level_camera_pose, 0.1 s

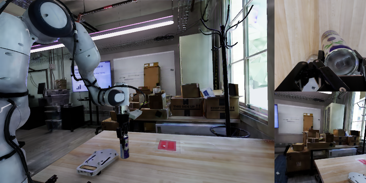R -101 320 734, -2 100 0, -28 0 -96, 53. Camera 473, 0 4 100, 100 6 0
R475580434498600500472500404053

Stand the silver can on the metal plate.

R455577439499600496469496405014
